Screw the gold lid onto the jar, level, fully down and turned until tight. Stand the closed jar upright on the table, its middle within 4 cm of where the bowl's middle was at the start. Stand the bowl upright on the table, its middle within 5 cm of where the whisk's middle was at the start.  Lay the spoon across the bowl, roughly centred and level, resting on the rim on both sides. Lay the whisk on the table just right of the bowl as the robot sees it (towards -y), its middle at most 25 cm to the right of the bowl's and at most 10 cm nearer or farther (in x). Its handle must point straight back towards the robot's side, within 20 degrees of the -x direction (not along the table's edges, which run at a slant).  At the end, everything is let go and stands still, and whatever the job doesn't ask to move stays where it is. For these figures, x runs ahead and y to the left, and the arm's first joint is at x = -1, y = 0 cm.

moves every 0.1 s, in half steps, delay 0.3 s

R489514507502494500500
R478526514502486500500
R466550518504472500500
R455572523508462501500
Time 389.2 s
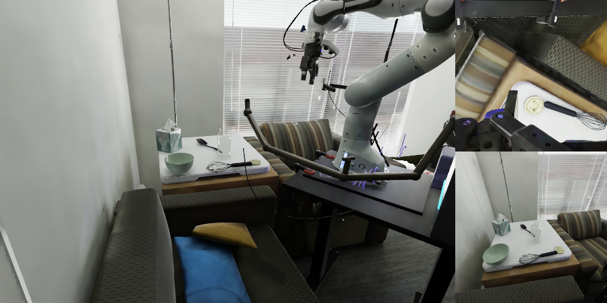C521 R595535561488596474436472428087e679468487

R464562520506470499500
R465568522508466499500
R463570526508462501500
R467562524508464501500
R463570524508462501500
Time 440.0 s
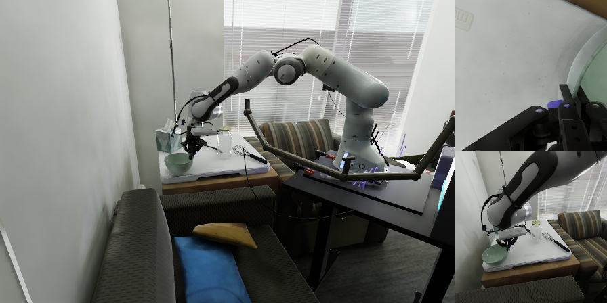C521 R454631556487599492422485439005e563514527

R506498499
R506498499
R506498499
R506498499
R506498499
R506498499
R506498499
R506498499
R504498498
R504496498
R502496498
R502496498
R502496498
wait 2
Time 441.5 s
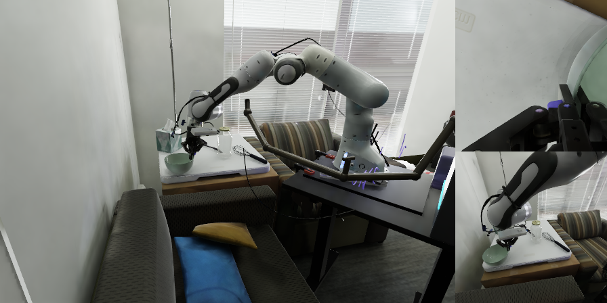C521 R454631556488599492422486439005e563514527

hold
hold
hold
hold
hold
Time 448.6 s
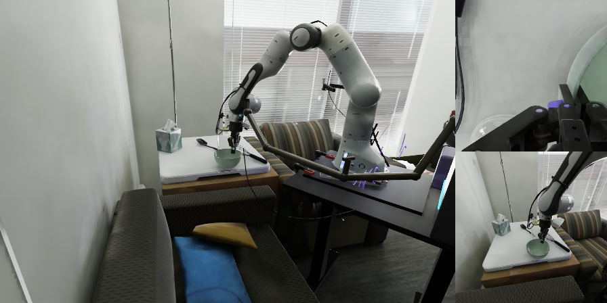C521 R509631579493599487457486411005e583484542

R498500500500500500524
R498498500500500500524
R500500500500500500515
R500500498500500500506
hold
R502482500
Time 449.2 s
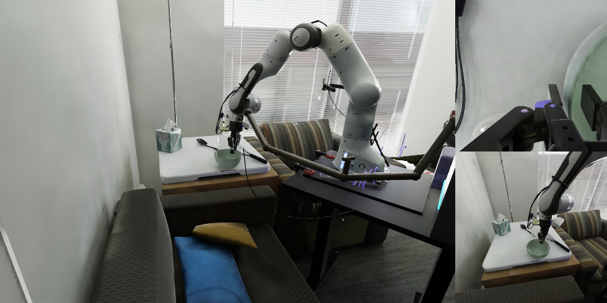C521 R509630579493599488457486411030e584484542

R504464504
R505434507500498500540
R509414507500496500540
R512388503504492500540
R512372501510488501540
R509364505514484502537
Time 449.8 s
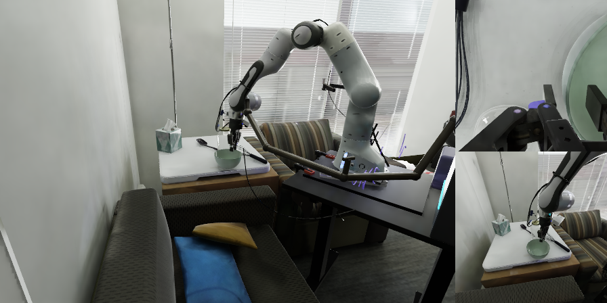C521 R509624581491599488457485411041e587480540

R507362511518482502528
R494390532518482502519
R486418551518484500510
R482450556514486500500
R475478562512488499500
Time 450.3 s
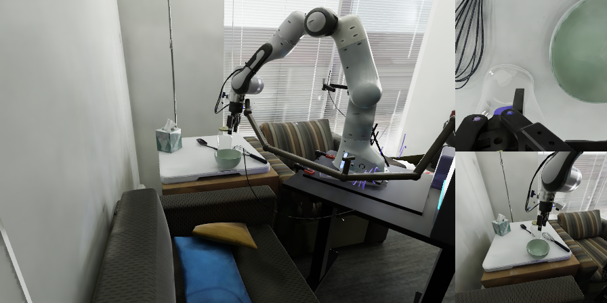C521 R506598584487599495466491406086e596470535

R469492561510488497500
R469500559508488497500
R467508557508490497500
R470512553506490497500
R477514544506492497500
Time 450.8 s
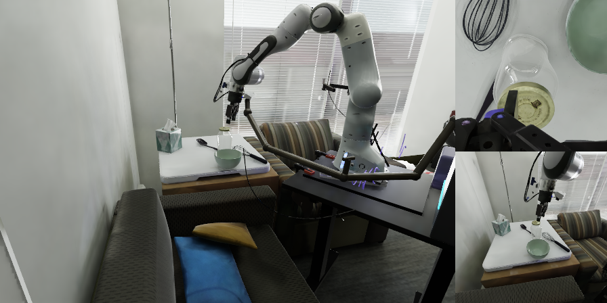C521 R504591590485599500470495405087e599468534

R479514540504492496500
R480512538504492496500
R480512538506492497500
R479512540506492497500
R479512540506492497500
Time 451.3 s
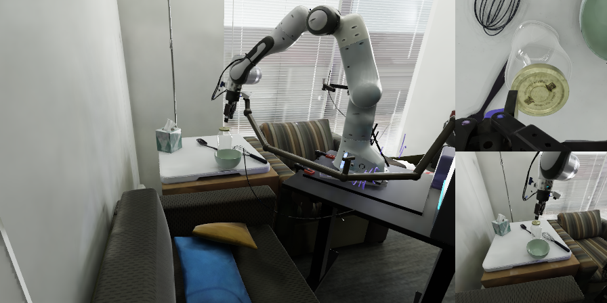C521 R501591595484599502472497404087e597470535

R482512536504494496500
R484512530505494494500
R489514527503494494500
R491514523503494494500
R491514523503494494500
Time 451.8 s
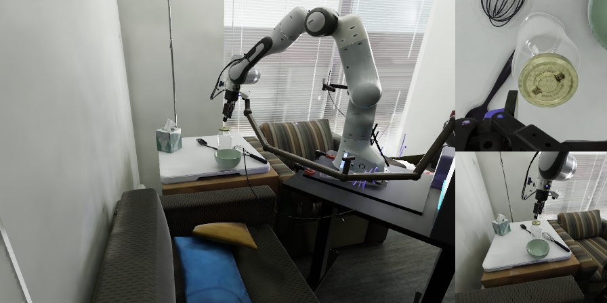C521 R499591597483599503474498404087e596471536

R491512523502494496500
R492512519
R492508513
R494506503
R494500497
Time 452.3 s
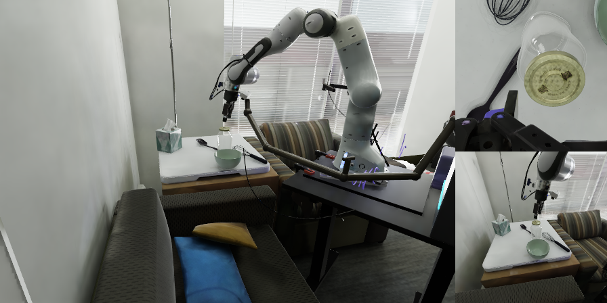C521 R499592600485599504475500403087e594472537

R498498496
R500496496
R502496496
R504496498
R504496498
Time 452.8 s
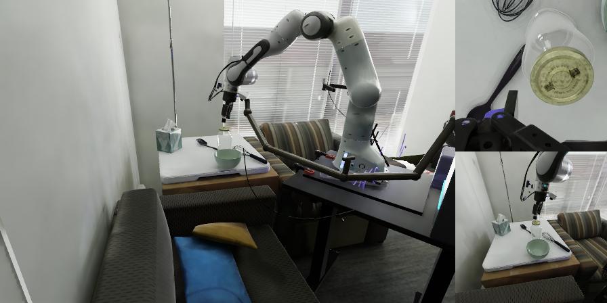C521 R497593601485599503476500403087e593474538

R504496498
R504496496
R504496496
R502496496
R504496496
R504498496
R504498496
R504500496
R504500496
R504502496
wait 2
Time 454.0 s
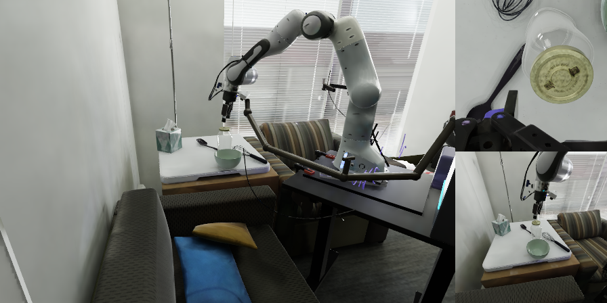C521 R498592601485599503476500403087e593473538

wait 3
R491514505
R487528511
R485544510
R484556514
R480558516
R478546518
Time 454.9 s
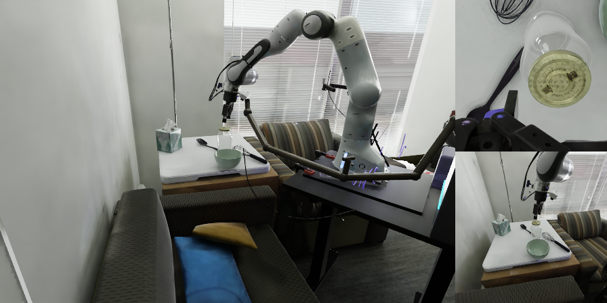C521 R498593600486599503476499403087e593474538

R476540515
R476534515
R476532515
R476530515
R478530516
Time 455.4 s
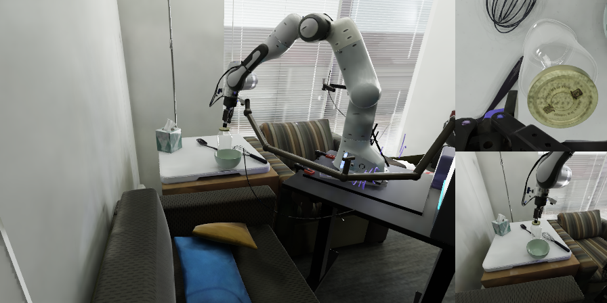C521 R499600600487599503476499403087e591476540

R478532514
R478532514
R478528514
R478522514
R478518514
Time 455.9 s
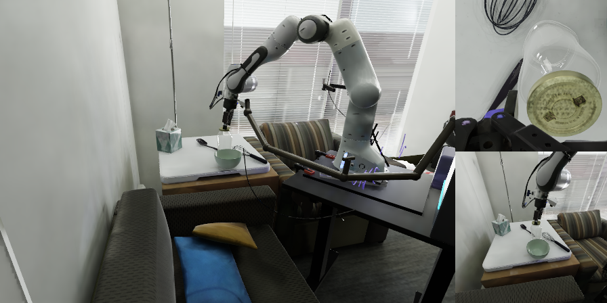C521 R499603600487599503476500403087e590477540

R478514514
R481514512
R485510508
R489506505500500500460
R494502503500500500460
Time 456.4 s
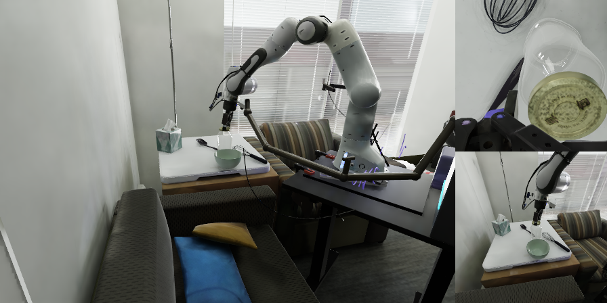C521 R498605601486599503476500403087e589478541

R498498500500500500460
R502496498500500500460
R504496496500500500460
R504498496500500500460
R504498496500500500460
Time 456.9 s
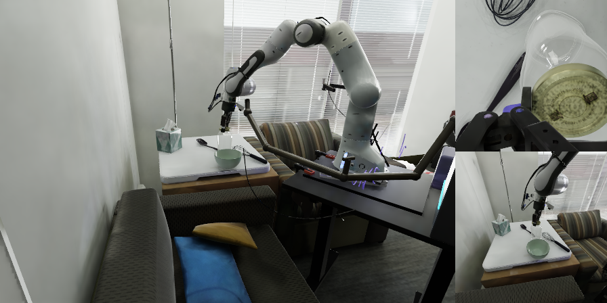C521 R496606602485599504476500403065e587480542

R504498496
R504498496
R504498496
R504498496
R504498496
R504498496
R504498496
R504498496
R504498496
R504498496
R502498498
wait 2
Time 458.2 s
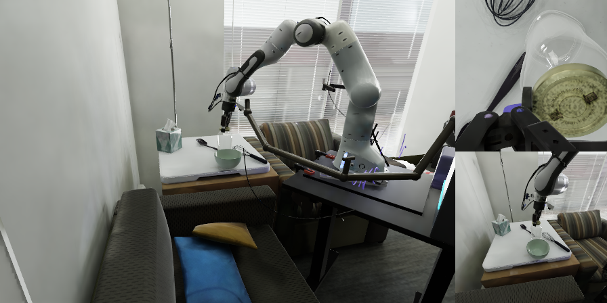C521 R496606601485599504476500403065e588480542

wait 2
R498478500
R496460500
R475444489
R454434477
R433446466
R418462460
